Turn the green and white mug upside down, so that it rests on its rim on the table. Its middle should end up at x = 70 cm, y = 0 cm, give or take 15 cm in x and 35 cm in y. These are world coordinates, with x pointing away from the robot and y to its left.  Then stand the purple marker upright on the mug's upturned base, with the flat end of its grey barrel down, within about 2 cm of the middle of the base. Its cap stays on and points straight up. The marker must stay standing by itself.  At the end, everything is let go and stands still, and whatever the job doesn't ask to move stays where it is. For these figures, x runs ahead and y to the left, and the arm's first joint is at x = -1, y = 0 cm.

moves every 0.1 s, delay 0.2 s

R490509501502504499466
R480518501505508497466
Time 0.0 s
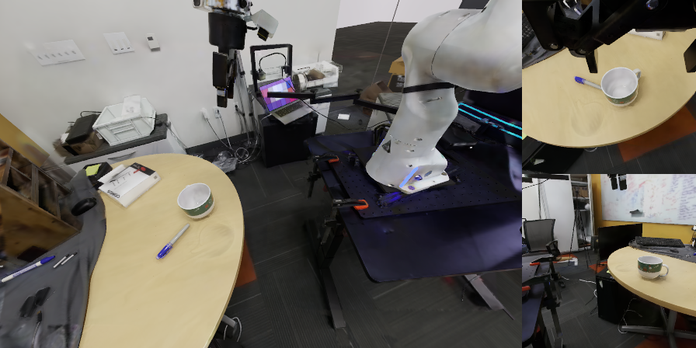C544 R470545362478596483500483401088e597443362

R462533503509515495470
R446544504512519493480
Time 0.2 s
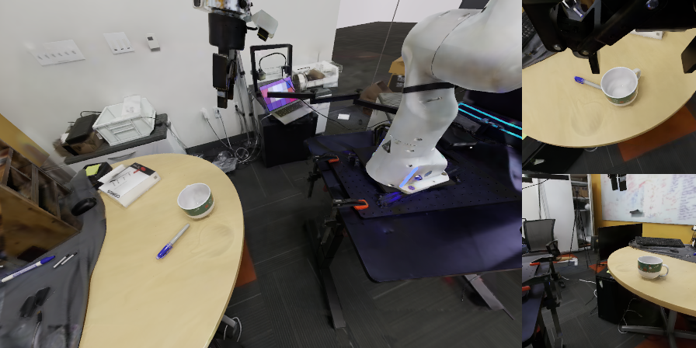C544 R470545362478596484498483401079e596443362

R434553505512522492490
R428558507510523491500
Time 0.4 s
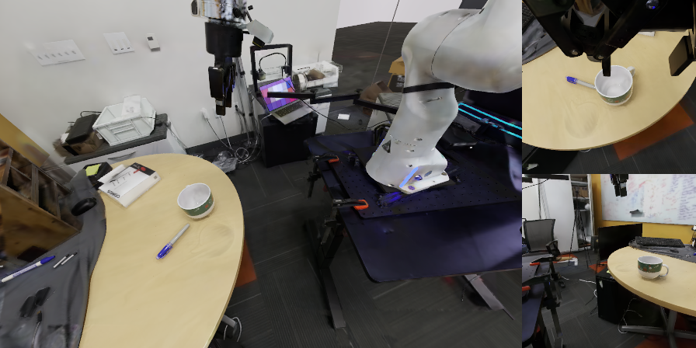C544 R467549362479597489491487401059e591443361

R426561509506524492500
R426561510504524493500
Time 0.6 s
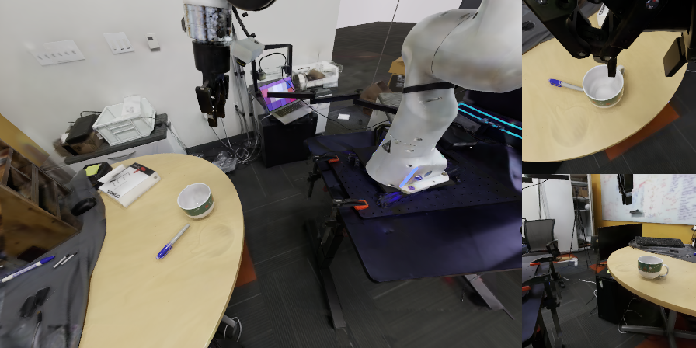C544 R460556362483598496480493402054e580444359

R427561509502524494500
R428561508501523494500
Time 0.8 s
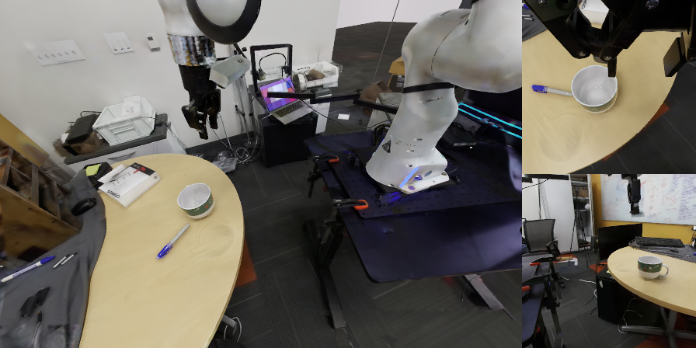C544 R451565362487599501469496405054e567448357

R430562506499523494500
R433562505498523494500
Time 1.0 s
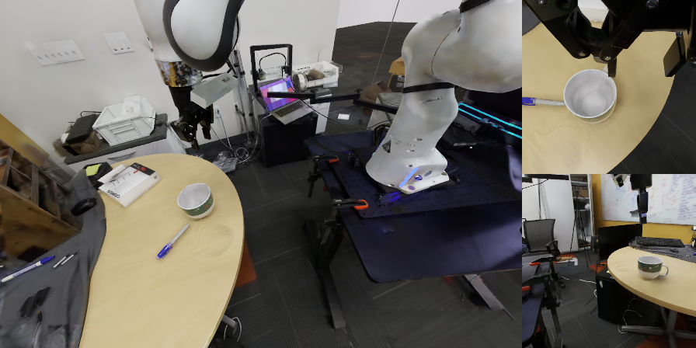C544 R443574363490599503458498409054e554453356

R435563505497523494500
R436563506496522494500
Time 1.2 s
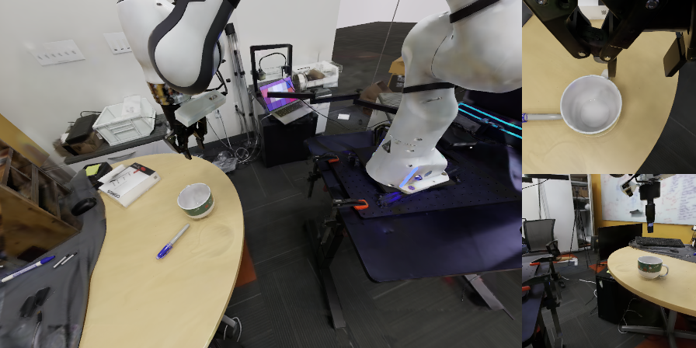C544 R434583363492600503448499414054e543460355

R442555505496519495500
R448547505497517495500
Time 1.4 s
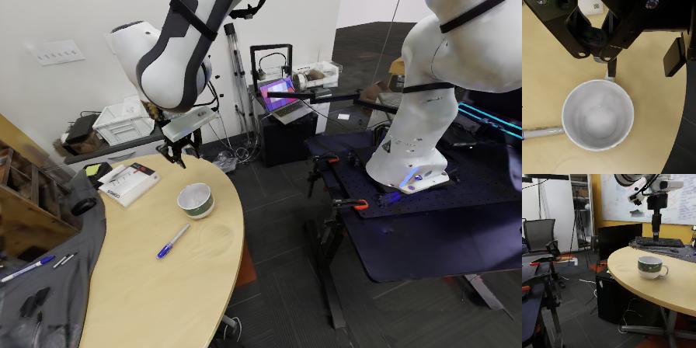C544 R427592363495600503439499421054e534469355

R463530504498512497500
R474515502498507498500
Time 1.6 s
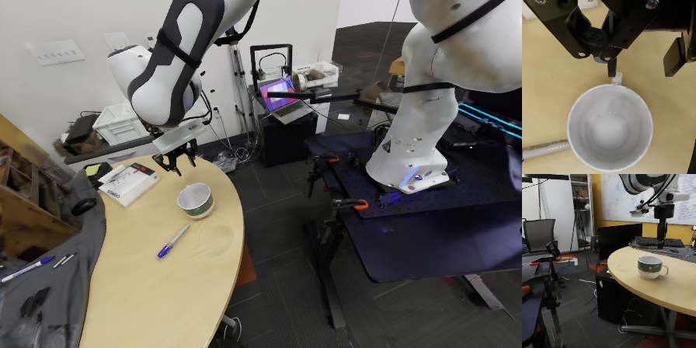C544 R420600364498600501432499426054e527478355

R484504501499504499500
R490498501499503499500
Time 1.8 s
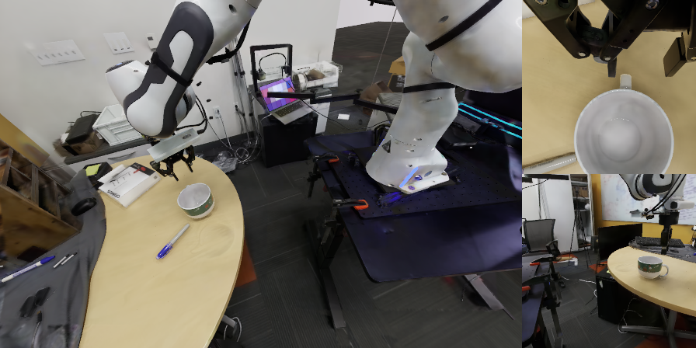C544 R415606364499600501428500430054e522485355

R494496502499502499500
R496497502
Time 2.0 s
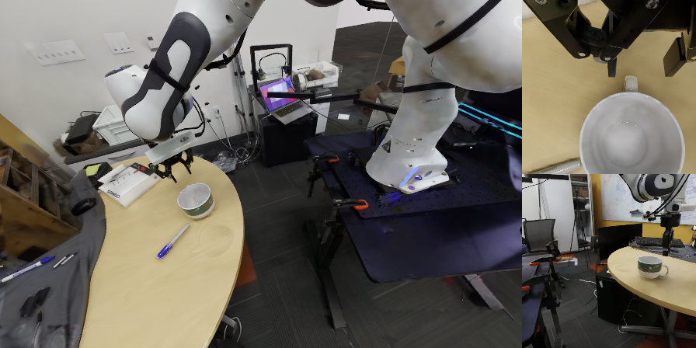C544 R413607364499600501428500431054e521488355

R497499502
R498501502
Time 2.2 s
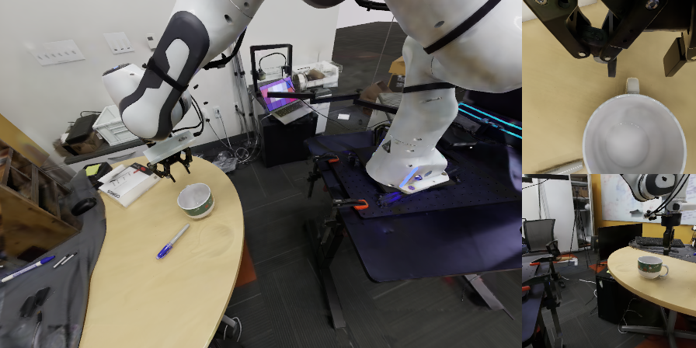C544 R413606364499600500427500431054e521488355

R499502501
hold
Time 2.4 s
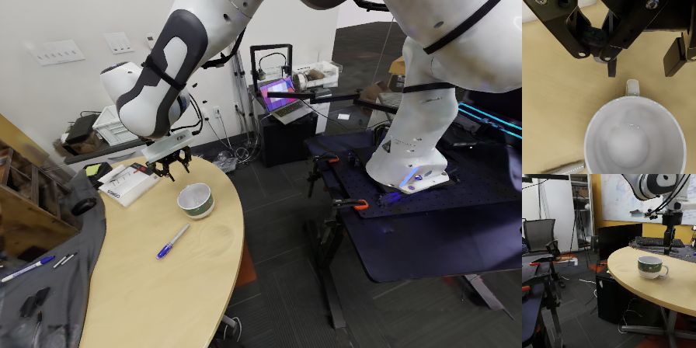C544 R412605364500600500427500432054e520489355

hold
hold
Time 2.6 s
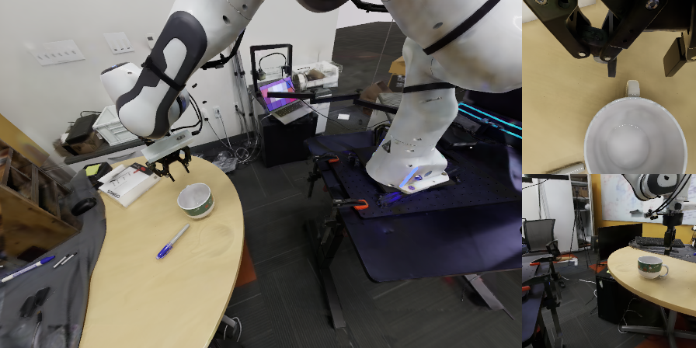C544 R412606365500600500427500432054e520489355

hold
hold
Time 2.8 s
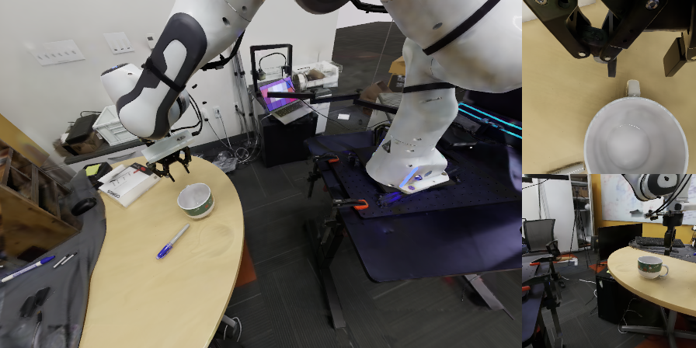C544 R412606365500600500427500432054e520489355

hold
R501509501500502500490
R501520502500504500490
R501534504500505500494
R500544505500506500500
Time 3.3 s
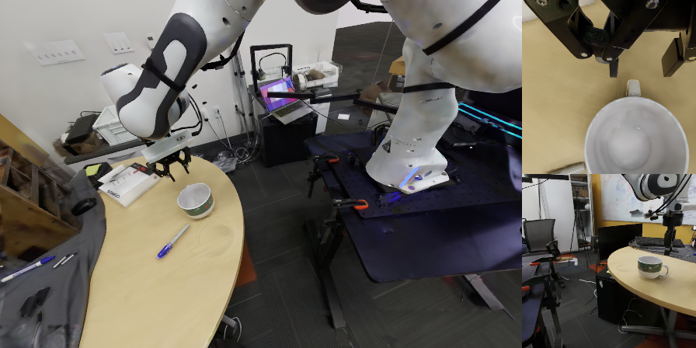C544 R412607365500600500426500433047e520490355

R496545505500505501500
R493543504501503503500
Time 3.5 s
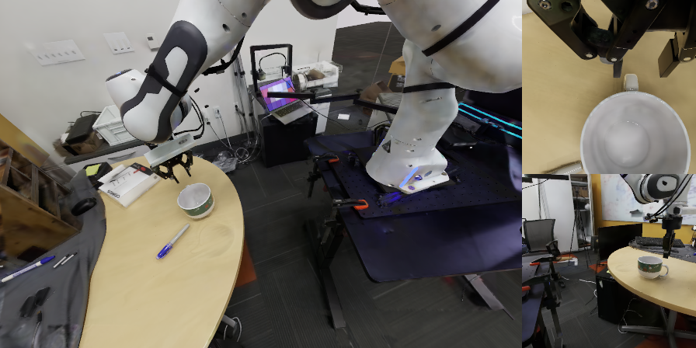C544 R414611365502600499424501435044e519492355

R491538503501502503500
R490534502501501503500
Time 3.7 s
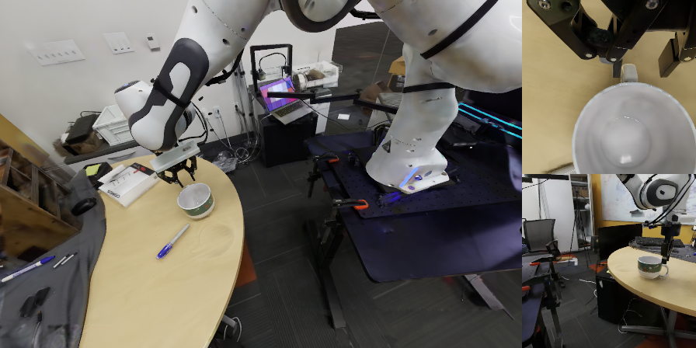C544 R415618365503600499423502437044e518495355

R490523501500500503460
R490513501500500504460
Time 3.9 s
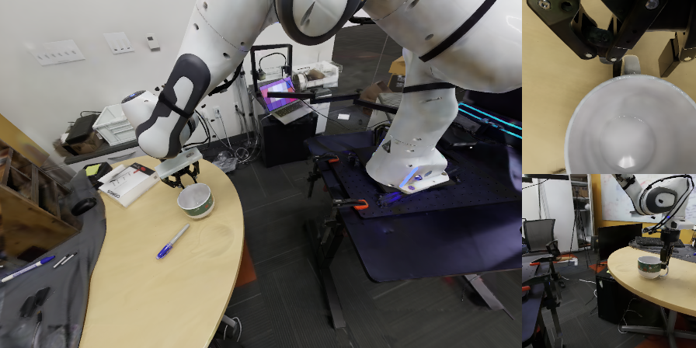C544 R415623366503600499422502437044e516499355

R490506502500500504460
R491502501500500504470
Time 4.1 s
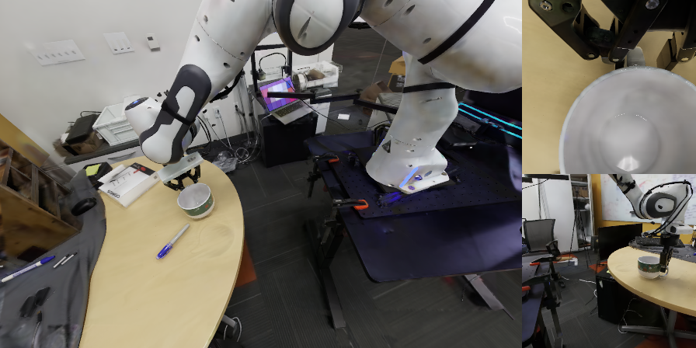C544 R415627366504600500422502437035e515501355

R493501502500500503480
R493502502500500503483
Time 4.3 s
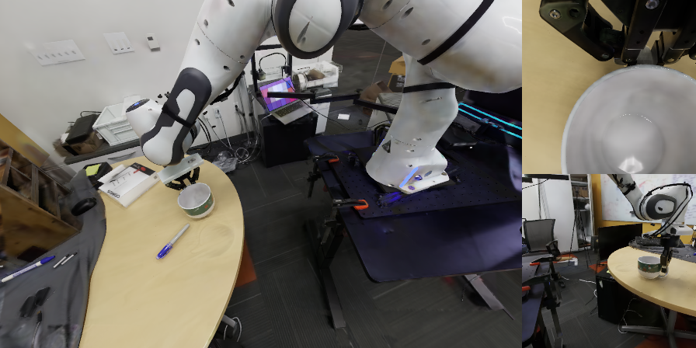C544 R414627366503600499422502437018e515502355

R494502502500500503483
R495501501500500502483
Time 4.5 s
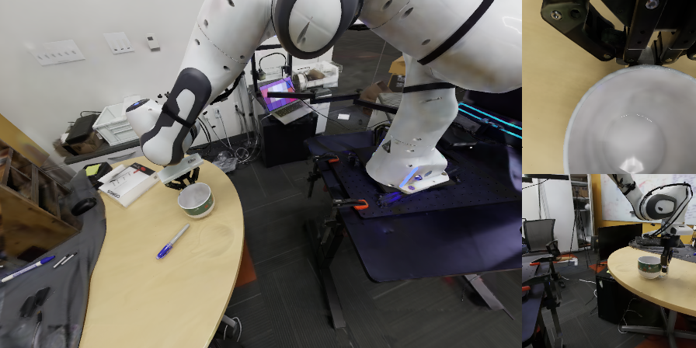C544 R414627366502600500422502437017e515502355

R497501500
hold
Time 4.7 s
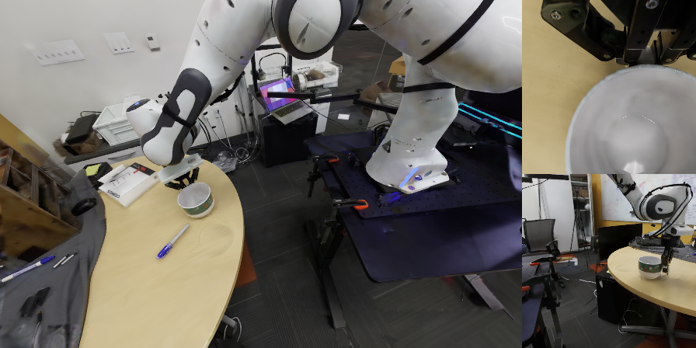C544 R413627366501600500422501438017e515503355

hold
hold
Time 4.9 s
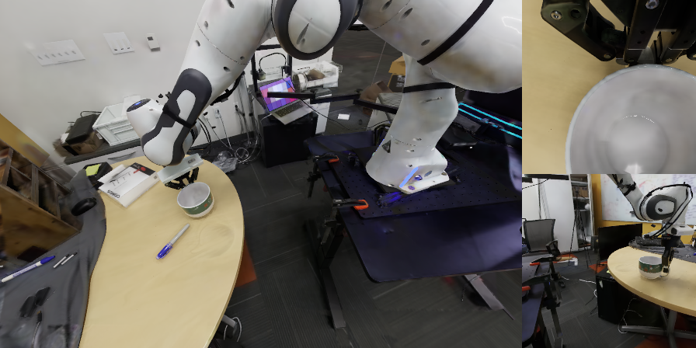C544 R412627366501600500422500438017e515503356

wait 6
R502492500500501500490
R504482501500503500490
R515481507500515500490
R527479514500527500490
R541480519500536499490
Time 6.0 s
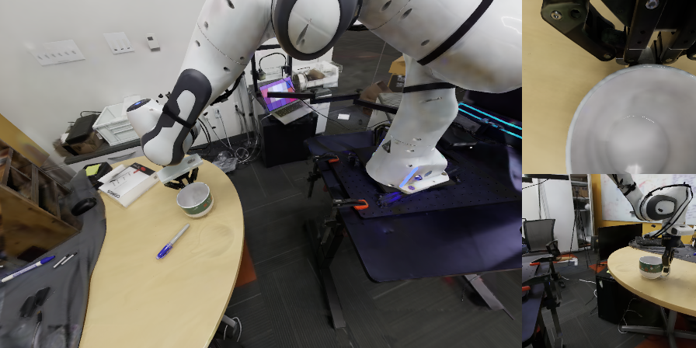C544 R412627366500600500421499439017e515503356

R551480522500541498490
R558480519501544498490
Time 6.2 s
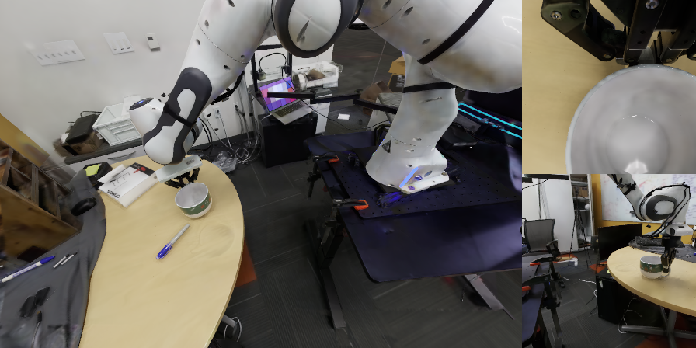C544 R413627368498600499414498450017e516501356

R562480516501545498490
R564480510501545498490
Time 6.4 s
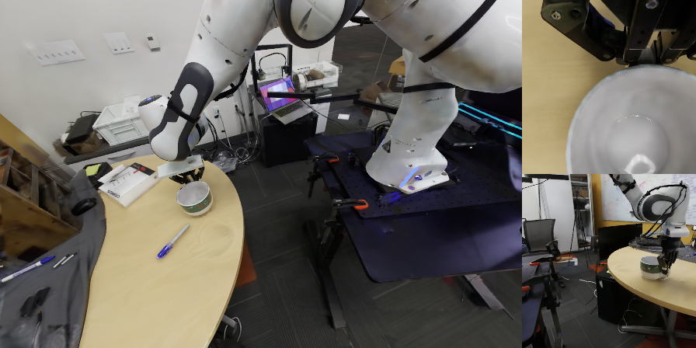C544 R417627371498600498405498468017e517498356

R565480507500546498490
R564481503500546498490
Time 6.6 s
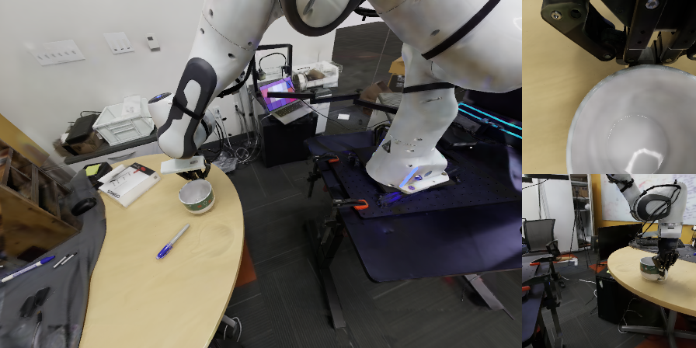C544 R423627374498600499401498490017e518493354

R563481501500545498490
R553486500500536498490
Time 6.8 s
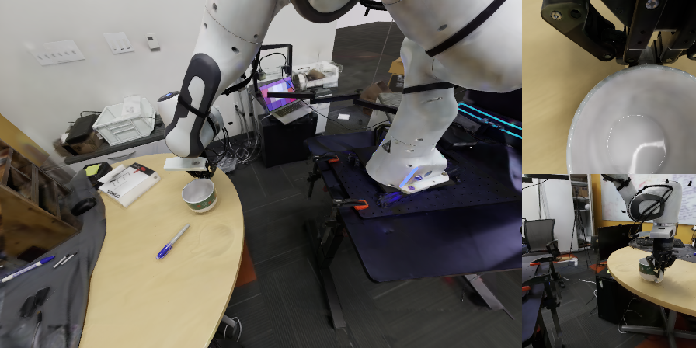C544 R429627375498600499401498512017e520489352

R544491499500527499490
R533497499500517499490
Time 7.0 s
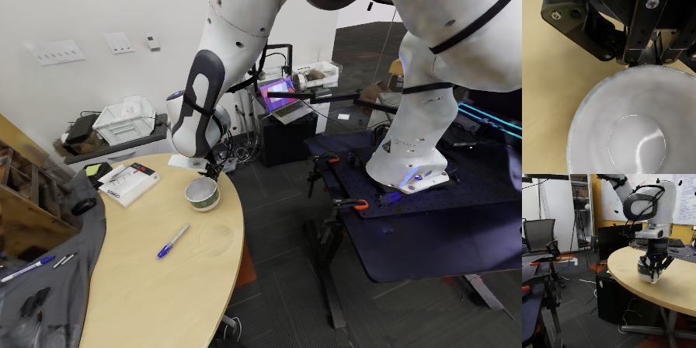C544 R436627376499600500405499533017e522486350

R526503500500511499490
R522502500500506498490
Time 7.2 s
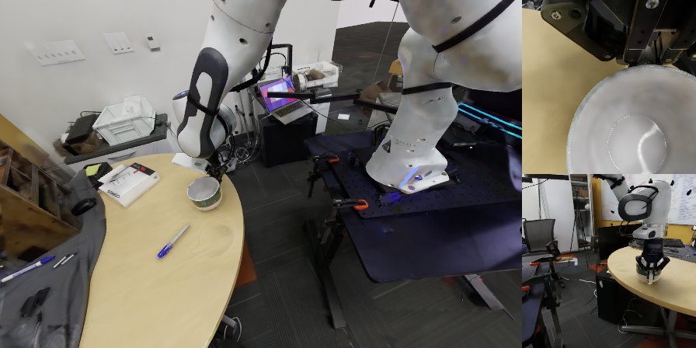C544 R440627375499600500410499544017e523484349

R520502500500504498490
R520501499501503498537
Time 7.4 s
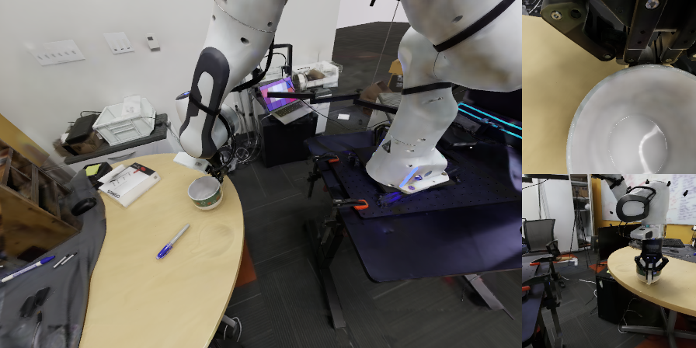C544 R440628376498600499412498548017e524484349

R520502499501503498537
R519501499501503497537
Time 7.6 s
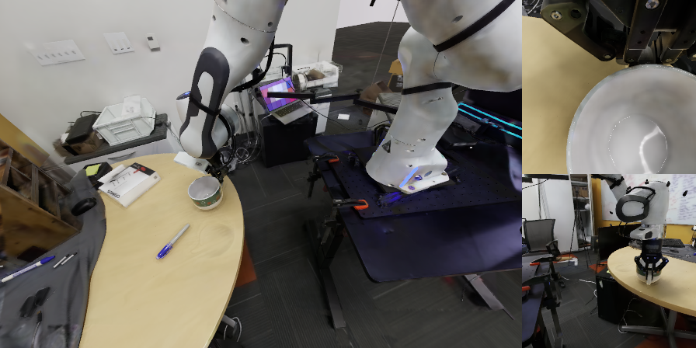C544 R441628376498600499412498548017e524484348

R516499500500503498527
R511484500497502501517
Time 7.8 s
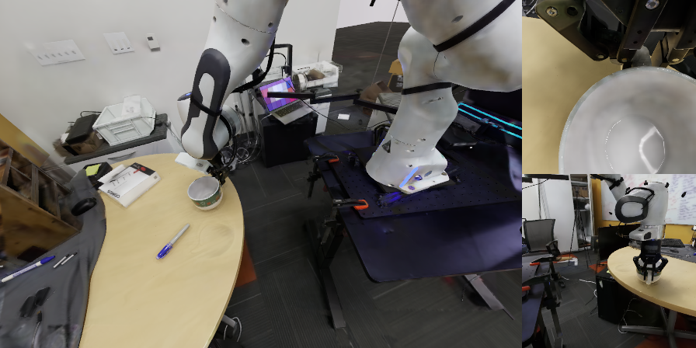C544 R442629375499600499413499549032e524484348

R507470501494501503507
R505463503486500508500
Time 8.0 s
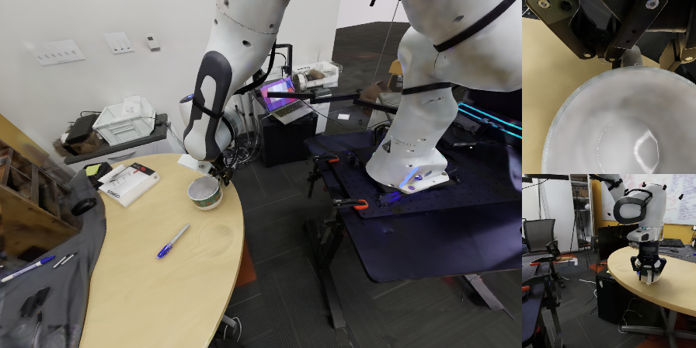C544 R444630375500600499413500550050e524483348

R505461504478499513500
R507468507470498517500
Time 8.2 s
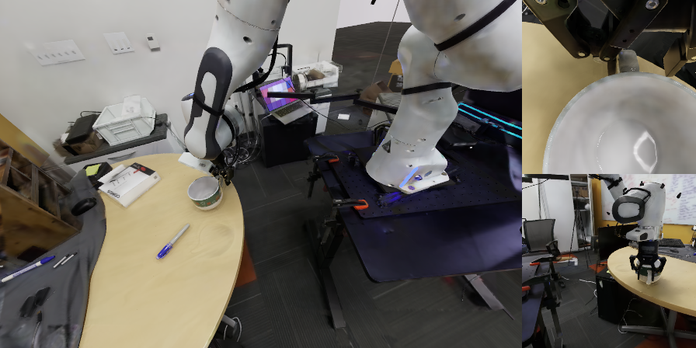C544 R444628375498600498414499551054e525481349

R509475511467498520500
R508481512466498522500
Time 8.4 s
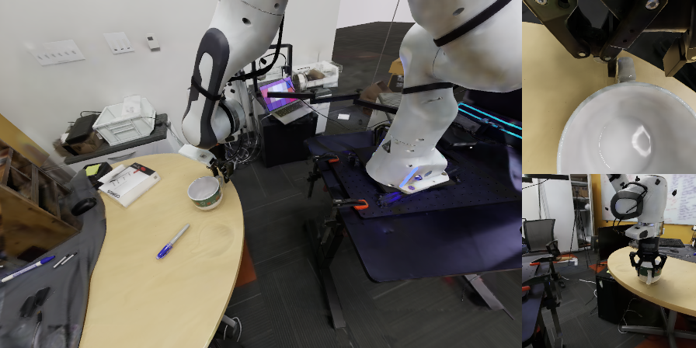C544 R445624375492599487415500552054e527478355

R506485508466497522500
R503488502465496523500
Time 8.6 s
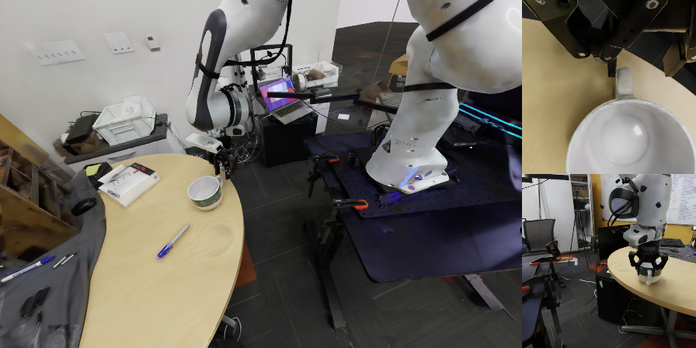C544 R446622377483594471415501553054e530475366

R499490499465496523500
R495496498464497524500
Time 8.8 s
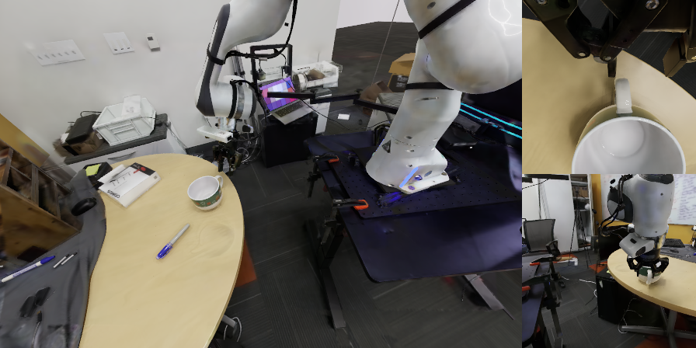C544 R448621380474586456415501553054e532475377

R491502499464498525500
R487506501464499525500
